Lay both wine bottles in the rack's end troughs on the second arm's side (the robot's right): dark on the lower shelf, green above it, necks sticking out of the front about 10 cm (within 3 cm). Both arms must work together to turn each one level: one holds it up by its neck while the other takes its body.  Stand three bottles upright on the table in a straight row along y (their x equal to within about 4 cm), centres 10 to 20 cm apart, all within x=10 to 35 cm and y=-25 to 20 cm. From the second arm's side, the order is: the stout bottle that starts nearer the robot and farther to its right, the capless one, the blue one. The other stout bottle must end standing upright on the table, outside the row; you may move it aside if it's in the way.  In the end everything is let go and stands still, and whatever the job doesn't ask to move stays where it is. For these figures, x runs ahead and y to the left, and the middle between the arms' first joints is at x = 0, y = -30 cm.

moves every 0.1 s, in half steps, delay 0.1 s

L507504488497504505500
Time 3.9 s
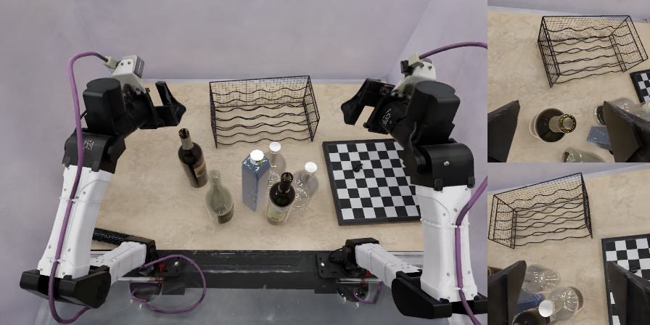C562 R570637362487538592596528503088 L454648370532539586593467481088

L513506473494508508500
L530514441489516518494
L543514414487524525494
L550512389484528532490
L547506378484530536494
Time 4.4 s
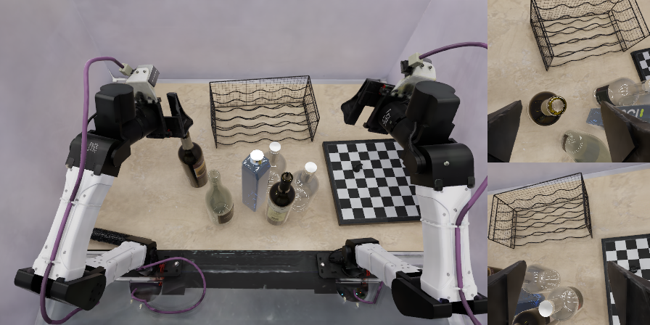C562 R570637362487538592596528503088 L461653362537549579592472474082

L540508375483528541491
L534518377482526543494
L529528381480522544491
L528534385478520544494
L520530398479512542492
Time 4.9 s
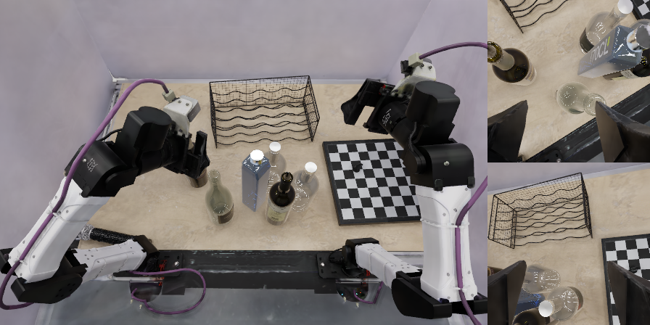C562 R570637362487538592596528503088 L475655334545566560585489448067

L516524412482508537500
L501518441488500529500
L490510465493494519500
L479496485498490509500
L480486497501490502500
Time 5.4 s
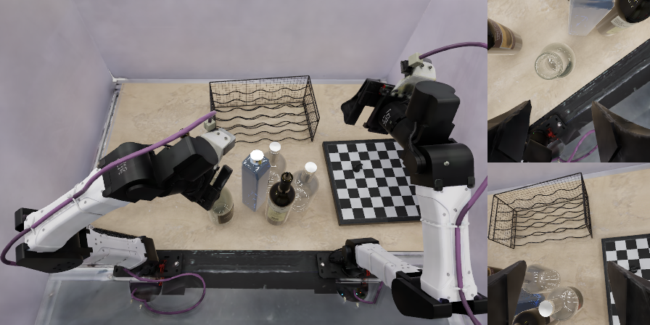C562 R570637362487538592596528503088 L480661321535580549581500442063

L486486502502492499500
L490488501
L492490502
L492490502
L495490504
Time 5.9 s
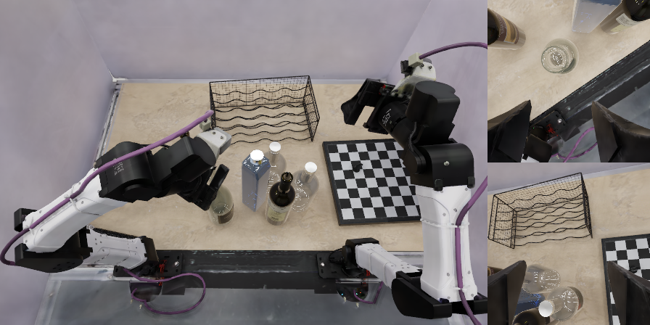C562 R570637362487538592596528503088 L479660321534580550583500444063

L497494503
hold
hold
hold
hold
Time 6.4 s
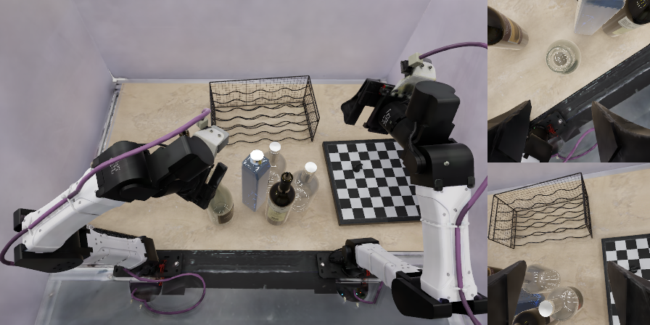C562 R570637362487538592596528503088 L478659321533579551583500445063

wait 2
L507508508
L511516516
L520538534500498500495
L528558546500498500495
L536568550500500500491
L541564546501506496494
L541548540502508493495
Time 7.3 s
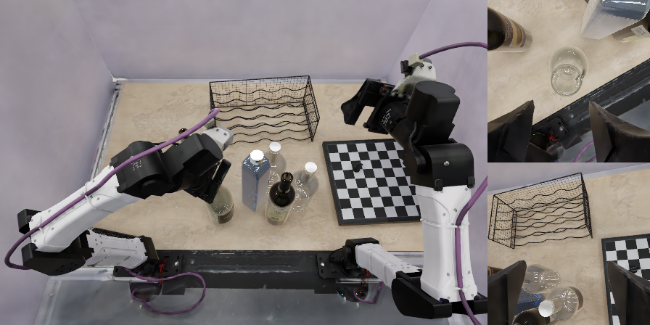C562 R570637362487538592596528503088 L480668328528581552586502449054

L537540533502508493500
L530524522502508493500
L523518514500508494500
L517514509501506496500
L512512507499506498500
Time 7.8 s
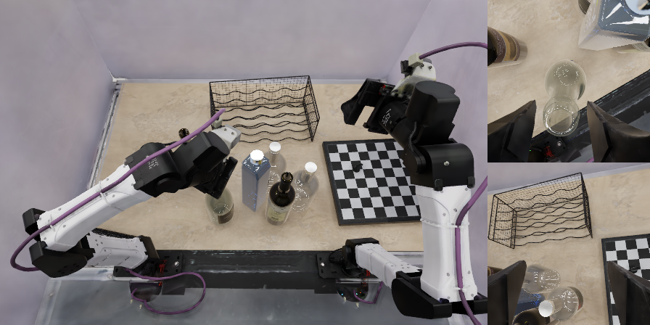C562 R570637362487538592596528503088 L484672332531579552585501448053

L509512503
L507512502
L507512502
L504512501
L502508501
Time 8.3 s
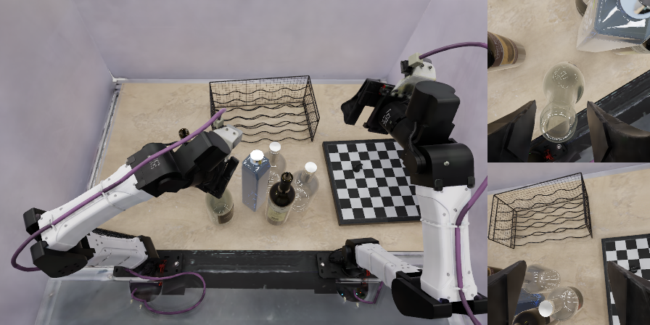C562 R570637362487538592596528503088 L485673332532579552584501446053

L502504501
hold
hold
hold
hold
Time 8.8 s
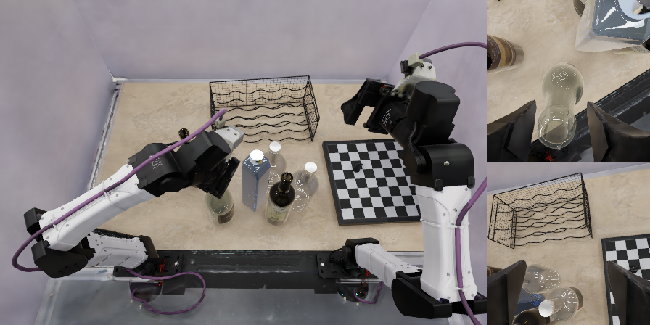C562 R570637362487538592596528503088 L485674332533579551584500445053

hold
L498500499500500500460
L498500499500500500460
L498500499500500500460
L498500499500500500469
L498500499500500500469
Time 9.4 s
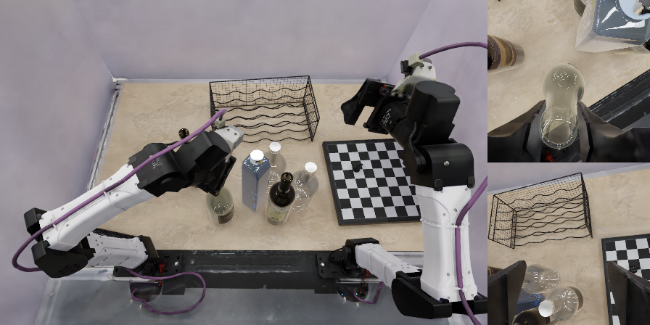C562 R570637362487538592596528503088 L485674333533579551584500445032

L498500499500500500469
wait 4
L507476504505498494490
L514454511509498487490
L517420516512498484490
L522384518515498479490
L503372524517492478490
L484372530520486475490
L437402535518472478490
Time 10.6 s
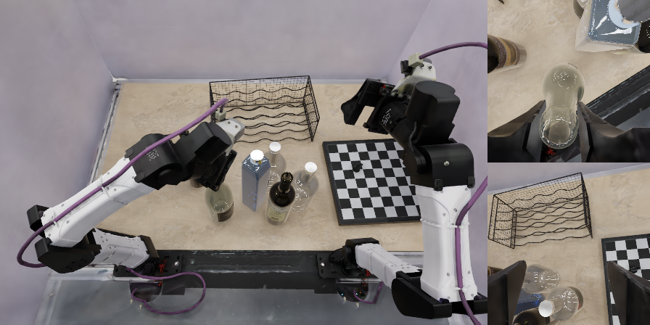C562 R570637362487538592596528503088 L485664334534578552585499447032

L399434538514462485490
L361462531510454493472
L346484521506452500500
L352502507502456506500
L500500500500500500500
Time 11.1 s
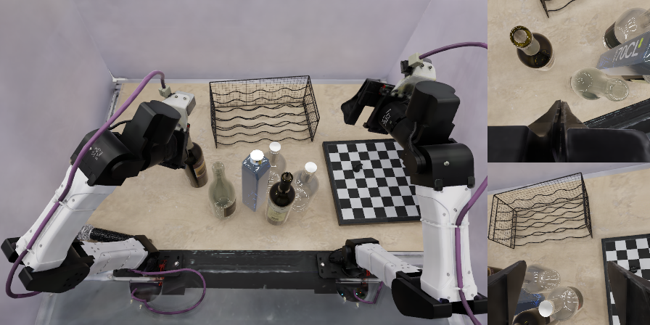C562 R570637362487538592596528503088 L461655341521570568597495476000

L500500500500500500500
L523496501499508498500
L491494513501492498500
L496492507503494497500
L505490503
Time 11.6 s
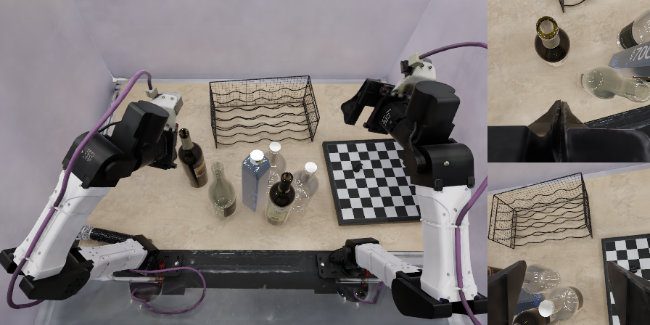C562 R570637362487538592596528503088 L460656341520572567597496476000

L504490501
L503490503
L503490503
L517494495502504499520
L531496486500510500520
L566502468495522506540
L589508457490530509524
L596512451487532512533
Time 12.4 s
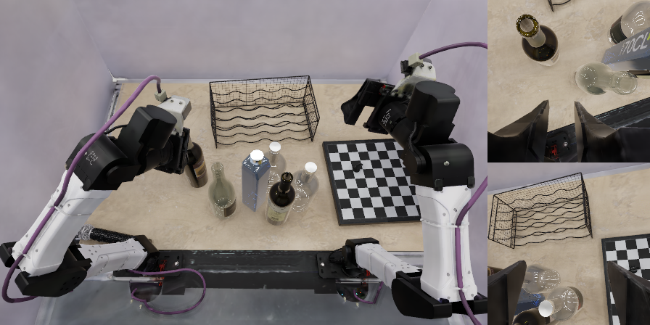C562 R570637362487538592596528503088 L469656336528572564593496464041

L584516452488526514518
L550516466489514514515
L523508479495506510500
L497496490
L491492497
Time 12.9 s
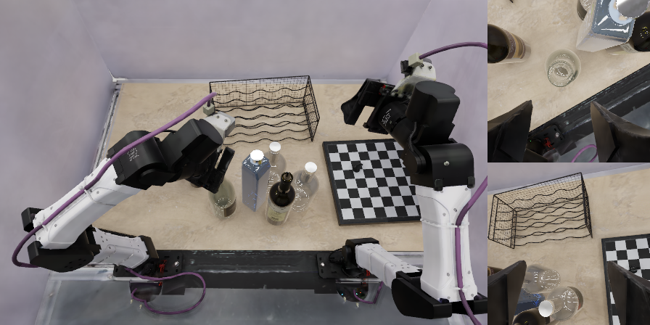C562 R570637362487538592596528503088 L482659330532578554587499451061

L491496497
L491496497
L493496496
L493496498
L493498498
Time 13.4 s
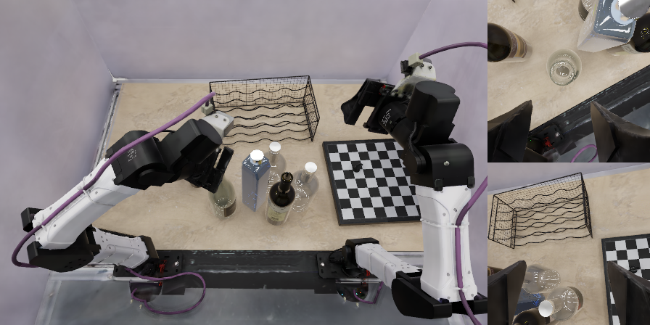C562 R570637362487538592596528503088 L482659330531578555587499451061

L496500499
L498504501
hold
hold
hold
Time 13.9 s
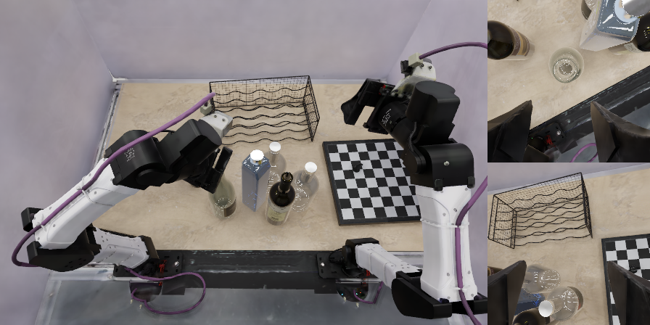C562 R570637362487538592596528503088 L481659330530578555588500452061

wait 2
L506512505498502501500
L511524507
L518546520496504501500
L528568529494506502500
L532572538496506499492
L535564542499508496492
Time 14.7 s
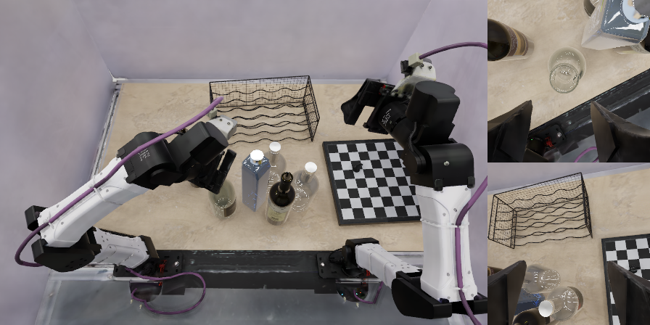C562 R570637362487538592596528503088 L482666332527581553588502452060

L536548537502508493493
L532538532502508493500
L526524524502508493500
L520518517501506496500
L514512511501506496500
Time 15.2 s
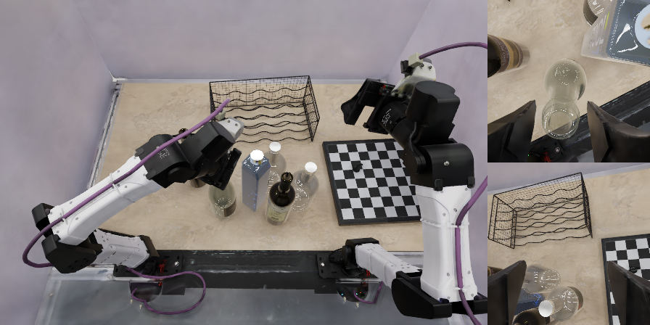C562 R570637362487538592596528503088 L486673338529580553587501452053

L511512507499506498500
L507514504499506498460
L505514503498506501460
L502512501498504501460
L502508499498502501469
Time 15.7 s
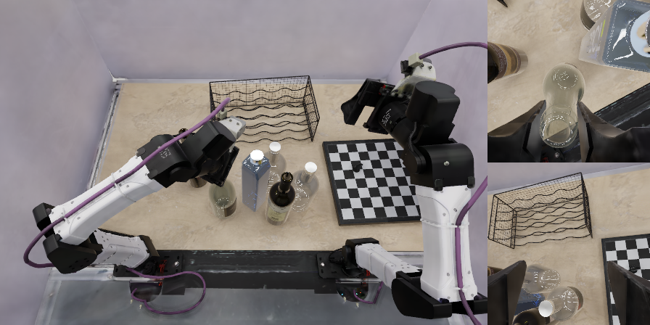C562 R570637362487538592596528503088 L487674338530579553587500450032

L502508499498502501469
L501508498498500501469
L500508500
L499508498
L499508498
L499508498
L499508498
L499508498
L499508498
L499508498
L499508498
L499508498
L511476509506498492490
L520444519513498481490
L526404524518498476490
L531366528524496468490
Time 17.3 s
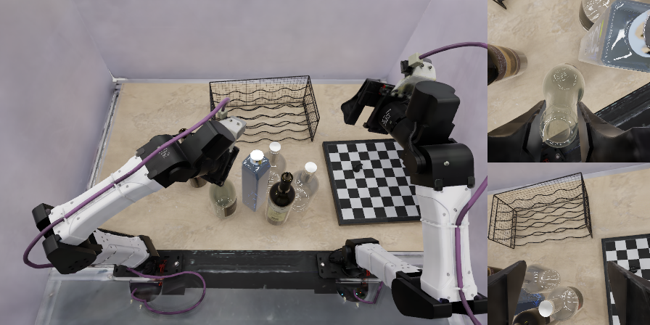C562 R570637362487538592596528503088 L488673339531579553586500449032

L510352526524492470490
L484350524526488469490
L430382519522478477490
L392416517518472482490
L357438511517464487490
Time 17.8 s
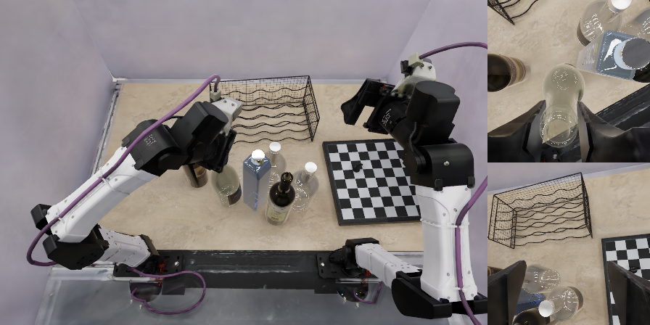C562 R570637362487538592596528503088 L484660343532575558590496456032

L340444504519460488490
L343450497522458489490
L353456498521458492490
L372458498521462494490
L384460501522464496490
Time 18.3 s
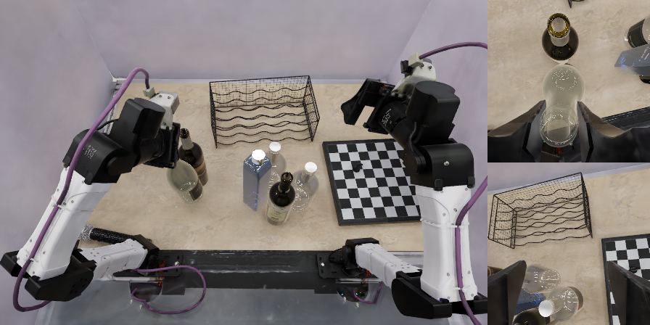C562 R570637362487538592596528503088 L451658342512574566599498485032

L399460497524470497490
L407460494524472497490
L417462493525478499490
L423464494523480501490
L437476500524486503490
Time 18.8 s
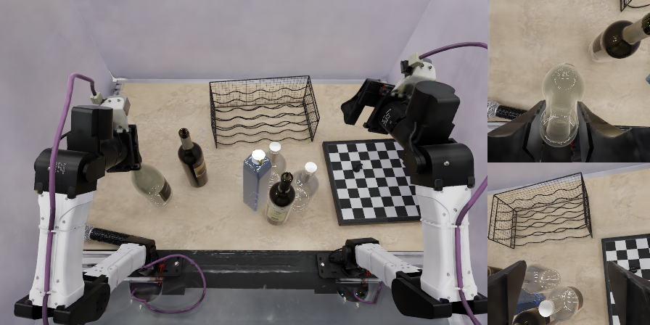C562 R570637362487538592596528503088 L430660339494574567599499510032

L449486505525492505490
L475496514525500505490
L493496525528506504490
L503488532530508504490
L505482536532506503490
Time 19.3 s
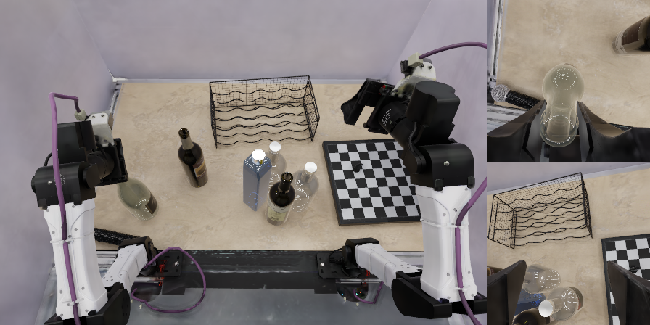C562 R570637362487538592596528503088 L423670334489578562599501516032

L506492521519504501490
L506506507504504499490
L506504500499502498490
L508500498499502498490
L507494496
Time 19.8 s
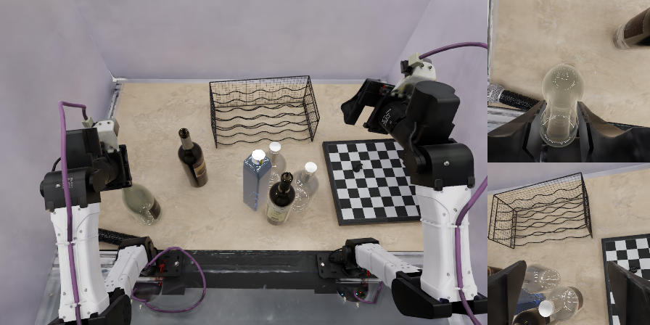C562 R570637362487538592596528503088 L424674334490579561599500515032

L507494496
L506494498
L506494498
L506494498
L506494498
L506494498
L506494498
L506494498
L504494499
L502494499
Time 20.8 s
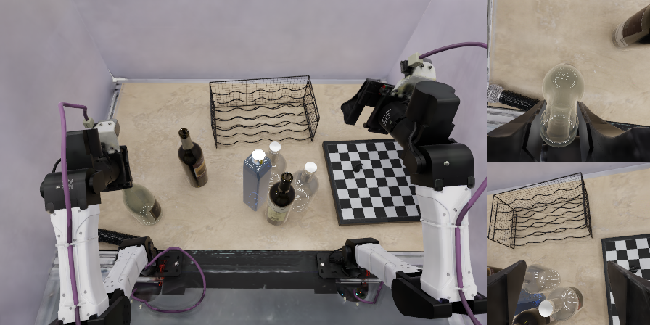C562 R570637362487538592596528503088 L424674333491579561599500514032

L500494500
L501494502
L501494502502500499529
L501494502502500499529
L501494502502500499528
hold
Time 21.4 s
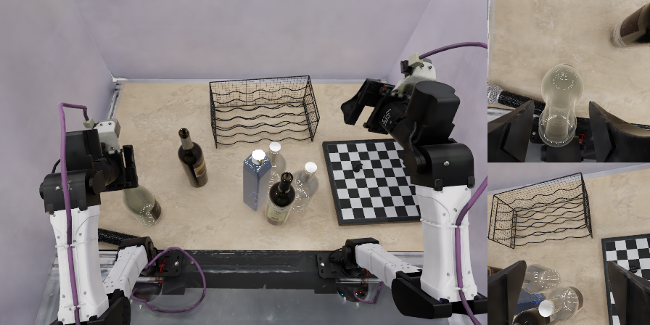C562 R570637362487538592596528503088 L425673333492578562599499513059

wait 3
L498492492
L499482484
L502458466
L505444446
L506442457494506500500
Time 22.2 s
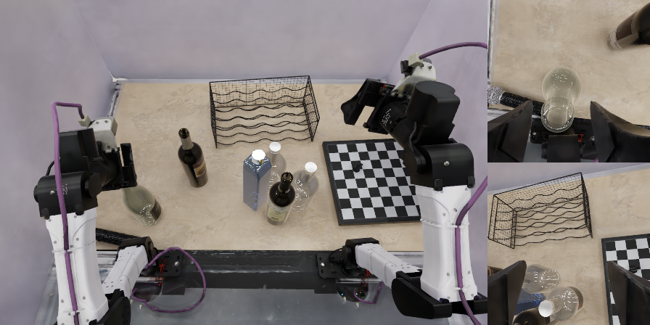C562 R570637362487538592596528503088 L425666331492575566599499513060

L507454473489512499500
L512480519483524499507
L518500559482538501507
L548510571484550501509
L576510567490556503505
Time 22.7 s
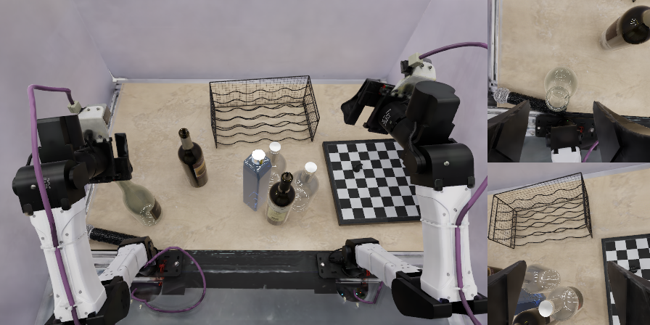C562 R570637362487538592596528503088 L426658333497577564600499506067

L610498547499560502507
L622490531505558503500
L625488515507548502506
L624492509504540501500
L627496500502530501500
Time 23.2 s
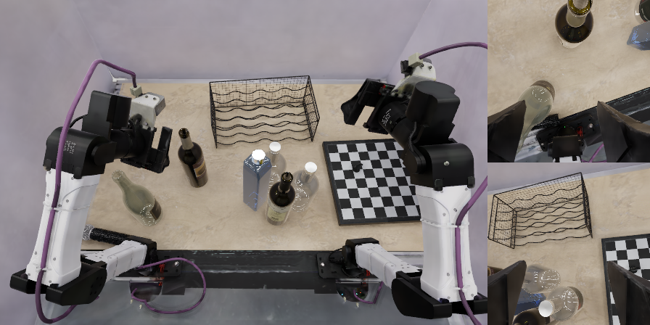C562 R570637362487538592596528503088 L452658340526579555591498459077

L629496493502522501500
L633496485502516501500
L632496480504512501505
L632496480504510501507
L632498480504510501505
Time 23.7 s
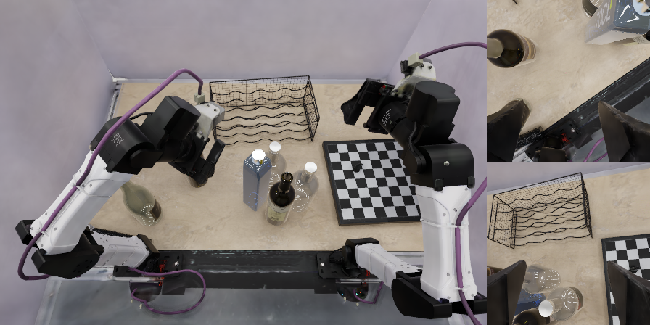C562 R570637362487538592596528503088 L481658334537581546579498439082

L619498486504508501500
L603498488504508501500
L565498495506502500500
L535496500
L510496505506496500500
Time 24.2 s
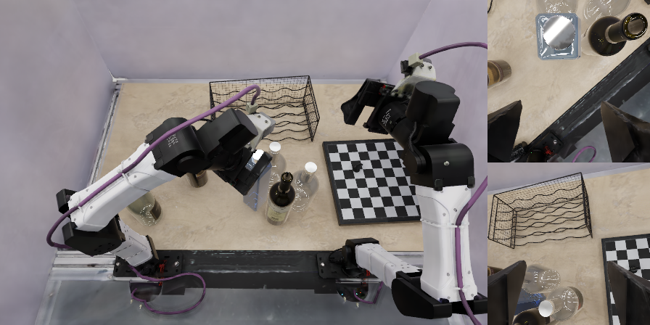C562 R570637362487538592596528503088 L501659330541581543574498432083

L500496508504496501500
L498498509
L498502507
L498502507
L498504507
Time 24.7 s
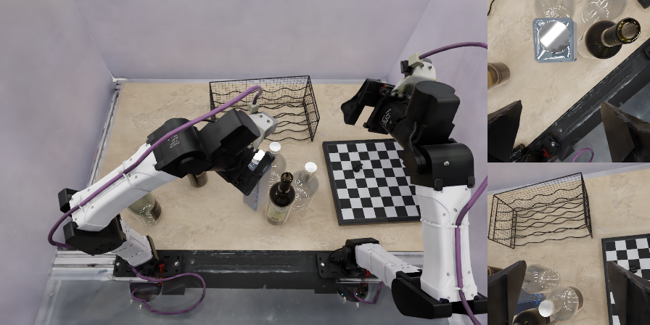C562 R570637362487538592596528503088 L501658330542580544574498433083

L498504507
L497502505
L499500502
L498500501
hold
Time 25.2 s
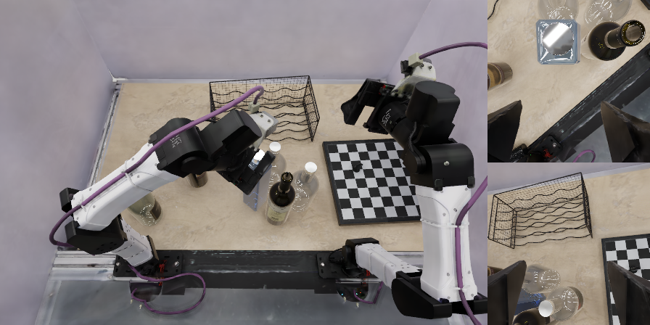C562 R570637362487538592596528503088 L501658331540580545575500434083

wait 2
L504510507
L510520514
L522540531
L534562544
L539576555
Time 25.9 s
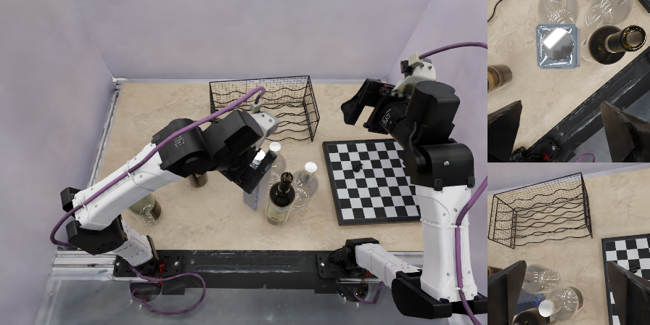C562 R570637362487538592596528503088 L503661334539580546576500435083

L548580555
L550572548501506498500
L548566542503508495500
L539550532503508495500
L531540526503508495500
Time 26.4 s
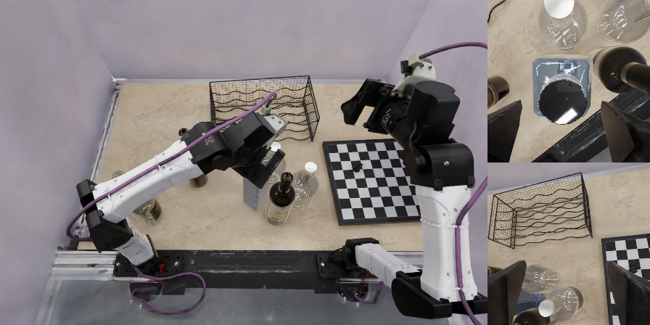C562 R570637362487538592596528503088 L509675342538580546577501436083

L522524518501506498500
L514518512501506498500
L508516506
L503514503
L501516502499506502500
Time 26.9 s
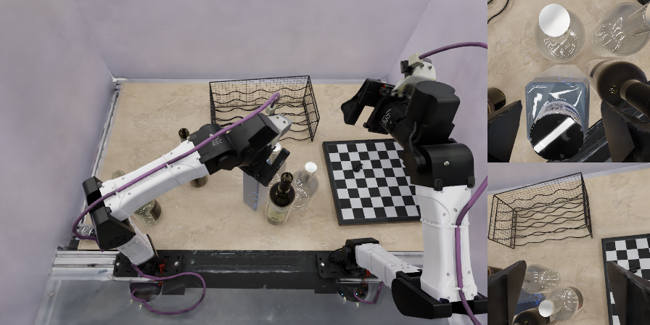C562 R570637362487538592596528503088 L512676344540579547576500435083

L498516501497506503500
L498514501
L498508501
L500504500
hold
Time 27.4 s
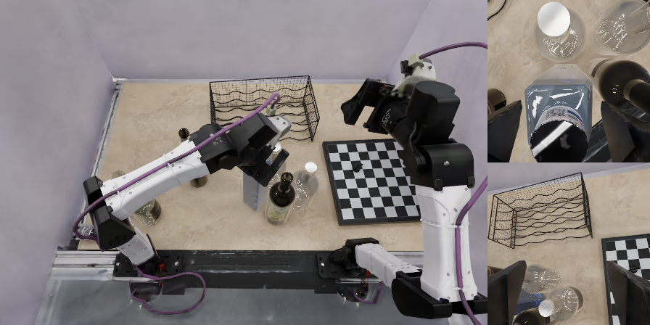C562 R570637362487538592596528503088 L512678344540580545575500433083

hold
hold
hold
L500502500500498500460
L500502500500498500460
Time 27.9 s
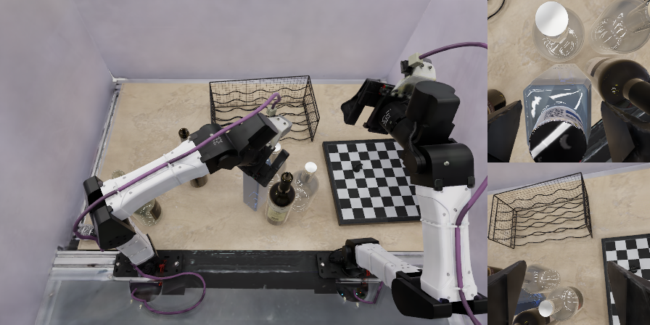C562 R570637362487538592596528503088 L512678344541580545574500433072

L500502500500498500460
L500502500500498500460
L500502500500498500460
L500502500500498500460
hold
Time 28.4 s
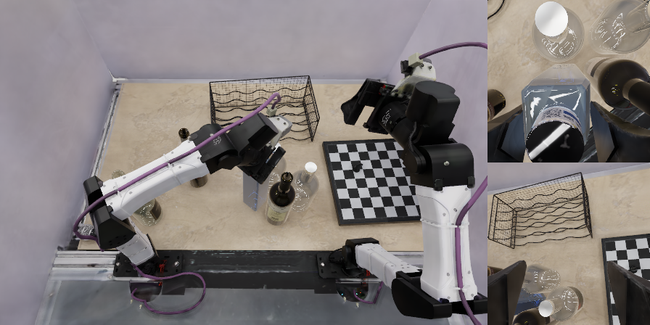C562 R570637362487538592596528503088 L512678344541580545574500433060

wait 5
L503480503503500497490
L509460508506500492490
L511428509509500489490
L514396511511500486490
L493380504510498485490
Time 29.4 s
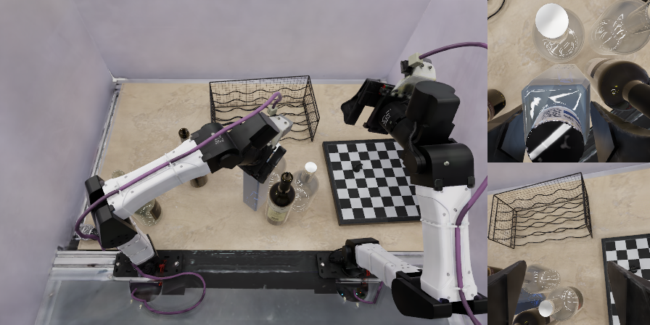C562 R570637362487538592596528503088 L512677345540580545575500433060

L468372499512496484490
L421394486511492486490
L383412478507488489490
L350418472509484489490
L333420464509484489490
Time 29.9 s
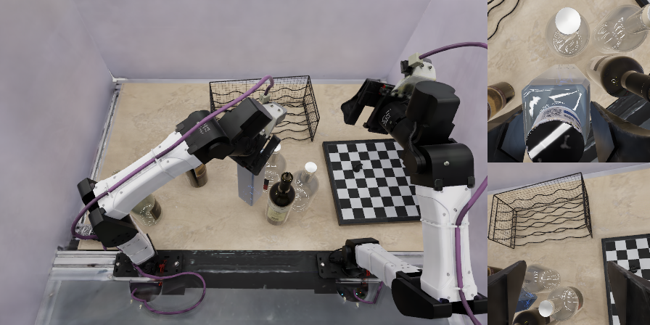C562 R570637362487538592596528503088 L505666345539579547577500437060

L334430460510486491490
L341442462508488493490
L352454465507490496490
L359462469507494496490
L376466485508494498490
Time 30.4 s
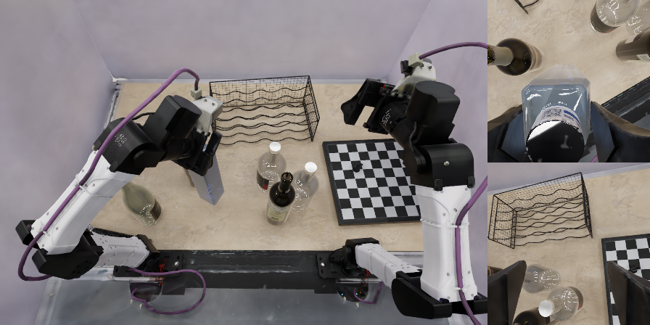C562 R570637362487538592596528503088 L470658340531577555587499451060

L392468501508494498490
L411472524508492498490
L424476546508490498490
L426474566512486497490
L426470582513482496490
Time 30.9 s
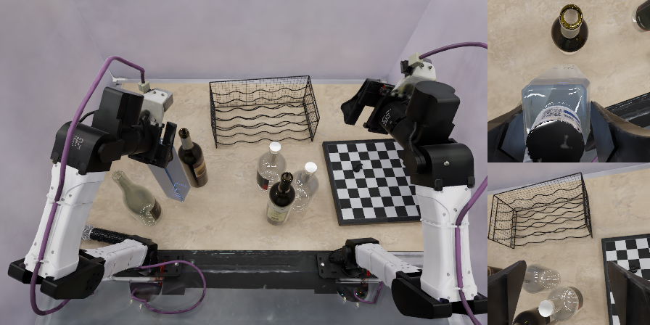C562 R570637362487538592596528503088 L447658345518580558596500470060

L419462599518478497490
L417452612524476497490
L412444618529472498490
L408442617529470500490
L409446581529468500490
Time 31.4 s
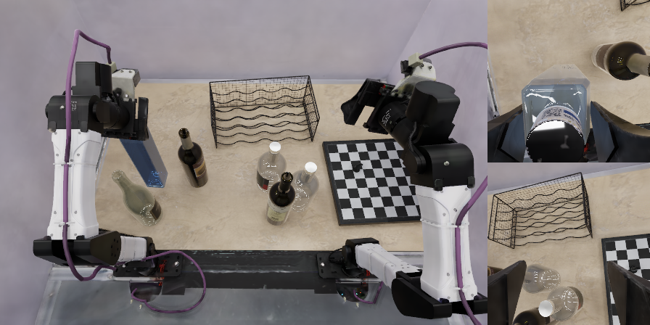C562 R570637362487538592596528503088 L427661363502582557600500497060

L407452546528466502490
L409460483526464503490
L410468437524462503490
L413476403522462504490
L416474385521462506490
